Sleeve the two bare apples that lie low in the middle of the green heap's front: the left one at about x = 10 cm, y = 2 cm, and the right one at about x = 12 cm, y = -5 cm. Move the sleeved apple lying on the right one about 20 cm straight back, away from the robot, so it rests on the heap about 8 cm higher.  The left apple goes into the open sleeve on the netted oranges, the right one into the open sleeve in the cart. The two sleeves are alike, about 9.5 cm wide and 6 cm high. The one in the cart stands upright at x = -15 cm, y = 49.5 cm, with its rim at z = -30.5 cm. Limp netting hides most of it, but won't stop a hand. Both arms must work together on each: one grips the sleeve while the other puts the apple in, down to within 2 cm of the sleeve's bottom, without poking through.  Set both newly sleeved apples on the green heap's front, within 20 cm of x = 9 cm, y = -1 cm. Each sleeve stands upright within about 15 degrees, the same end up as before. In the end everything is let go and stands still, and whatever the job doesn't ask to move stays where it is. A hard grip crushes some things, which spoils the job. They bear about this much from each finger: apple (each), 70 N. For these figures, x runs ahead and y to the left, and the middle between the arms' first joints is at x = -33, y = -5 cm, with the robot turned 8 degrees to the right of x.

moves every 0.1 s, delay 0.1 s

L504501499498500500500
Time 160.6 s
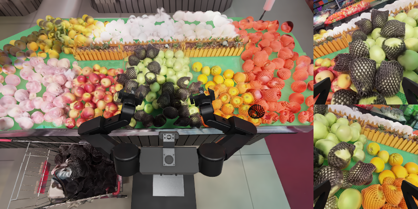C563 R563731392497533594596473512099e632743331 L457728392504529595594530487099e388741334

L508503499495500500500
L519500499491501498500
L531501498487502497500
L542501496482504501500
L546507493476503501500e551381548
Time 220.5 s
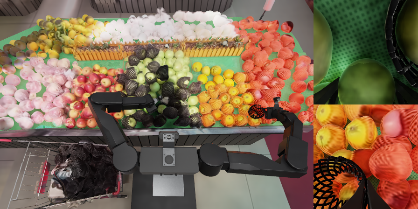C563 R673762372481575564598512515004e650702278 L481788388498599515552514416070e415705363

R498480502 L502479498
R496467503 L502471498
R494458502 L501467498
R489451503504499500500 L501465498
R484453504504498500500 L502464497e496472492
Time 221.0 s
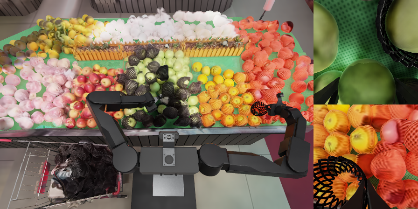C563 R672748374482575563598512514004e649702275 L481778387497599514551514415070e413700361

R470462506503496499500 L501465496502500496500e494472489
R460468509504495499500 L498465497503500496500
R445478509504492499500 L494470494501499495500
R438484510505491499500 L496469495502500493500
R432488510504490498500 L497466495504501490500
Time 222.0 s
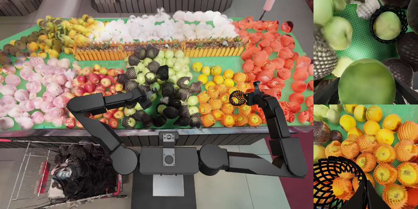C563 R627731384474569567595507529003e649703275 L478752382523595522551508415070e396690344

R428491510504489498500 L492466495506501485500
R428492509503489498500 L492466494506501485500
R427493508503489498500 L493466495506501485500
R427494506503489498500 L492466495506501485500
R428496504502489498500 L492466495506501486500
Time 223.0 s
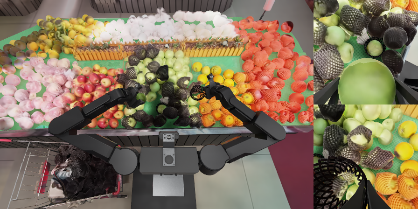C563 R565729394462569561586502552003e643709318 L472729377559574532548500412070e378694319

R429508497497489499500 L499492501
R432510497497489498500 L498492501
R434512496496490498500 L499493501
R435509498496491498500 L499493502
R437509500496491498500 L499494501
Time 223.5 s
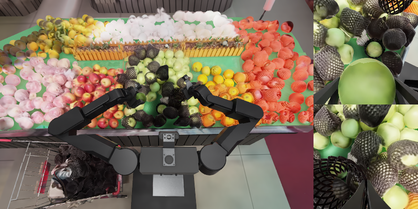C563 R532734393454574550576503565003e625711346 L472728377560573533548500412070e377694318

R439509503497493498500 L499496501
R446512502498495498500 L499498501
R450514500498496498500
R458517499 L502503502
R460519498e460514519 L504506504
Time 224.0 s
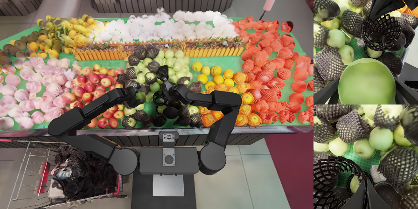C563 R504739393452577541569505572003e602712364 L472727377561572534548501412070e377694318

R463522495e462517516 L508513507
R463527492497498500500 L511519510
R474520496 L511522509497501502500
R484513499 L508521508497500502500
R494507501 L502514508
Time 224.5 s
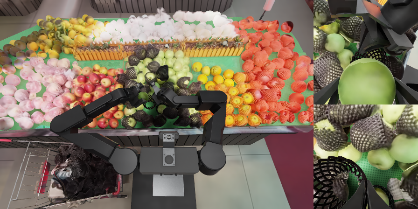C563 R488747391451578540568505573003e586717371 L475729380562570534547501412070e379694322

R498505500 L501511504
R499504500 L500510503
R500503500 L500510503
R499503500 L501510503
R499503500 L500510503
R499503500 L501507502
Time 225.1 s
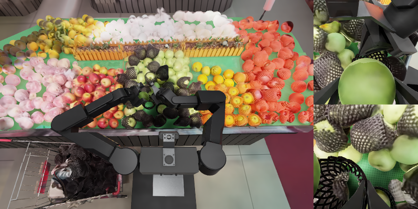C563 R487748391451578540568505573003e585717371 L476731381562571534548501412070e380695323

R500502500 L500503502
hold
hold
hold
hold
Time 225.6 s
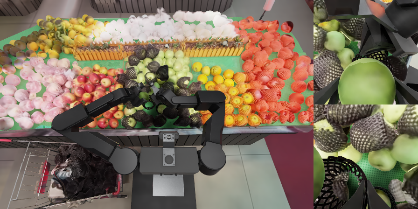C563 R487748391452578540568505573003e585718371 L476732381561572534548500412070e380695324

hold
L502503499
L504505499
L505505497
L506504496
L507504495
L507505495
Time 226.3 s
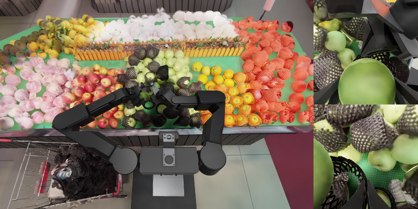C563 R487748391452578540568505573003e585718371 L477734383560571535550500413070e381695326

L507505494
L508506493
L508505492
L508506491
L508506492
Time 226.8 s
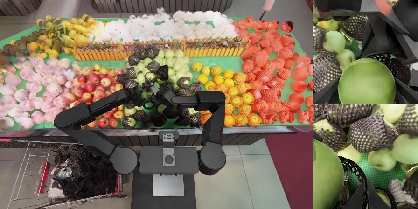C563 R487748391452578540568505573003e585718371 L478736383560572535550500414070e382696328

L507505492
L506506492
L505506493
L505507492
L506508492
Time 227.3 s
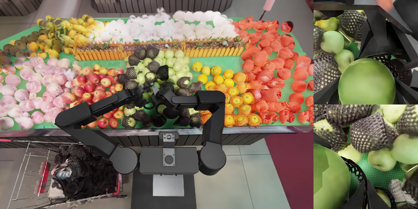C563 R487748391452578540569505573003e585718371 L479738384560571536550501414070e382696329

L506509493
L505509493
L504509493
L504509494
L503509494
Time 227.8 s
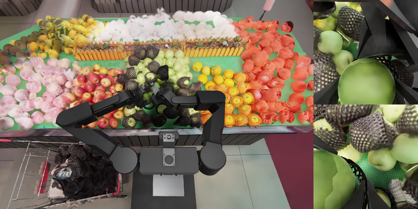C563 R488749391452578540569505572003e585718371 L481741384561571536550501413070e383697330

L503510494
L503511494
L503510494
L503511494
L503512495
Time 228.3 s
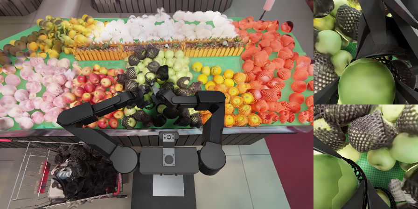C563 R488749392453578540569505572003e585718371 L481743384561571536549501413070e383698332

L502511495
L502512494
R499498499 L503513494
R499498499 L503513494
R498498498 L502511494498501501500
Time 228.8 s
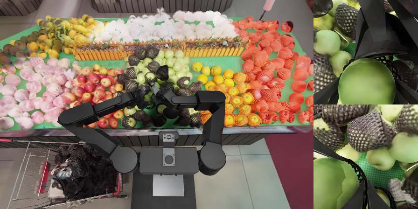C563 R488749392453579540570505571003e585718371 L482745384562570536549502413070e384699333

R498498498 L501509494
R499499498 L500504495
R498499498 L500503495
R498499499 L500503496
R499499499 L500503496
R499499499 L500503496
L500502497
L500502497
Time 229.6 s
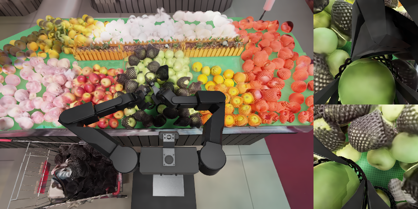C563 R488749391453578540569505572003e585718371 L483747383561571535549501413070e384699333

L500502498
L500502498
hold
L500502499498501502500
L501503499497501504500
L500502501497500505500
R501498502 L502501502497500505500
R501498502 L502499502498499503500
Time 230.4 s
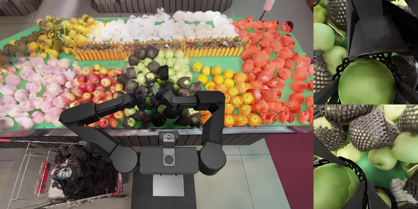C563 R487750391452579539569505573003e584718371 L483749382558575533548501412070e385699334

R501498502 L502499502
R501498502 L502498502
R501498502 L501498502
R501498502 L501498502
R501498502 L501498502
L501498502
L501499502
L501494502
L501489502
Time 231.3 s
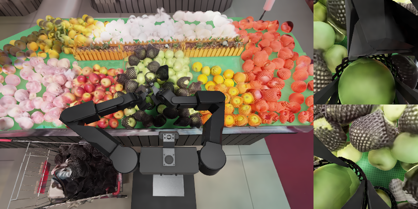C563 R487749391452578540569505572003e584718371 L483749382556576532549501413070e386698335

L501489503499500500514
R501502500 L502492504500500500511
R501503500 L502493503501500499509
R501503500 L502493503501500499508
R501503500 L502493503500500499508
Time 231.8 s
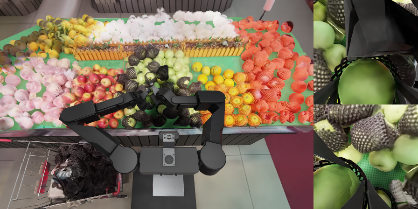C563 R487748391451578540568505573003e584718371 L483748382556577531549501413072e386697335

R501503500 L501493504500500499507
R500503500 L502489502501500500507
R500502499 L501484501501500500506
R501503499 L499477499501500499506
R501504500 L497471498502500499506
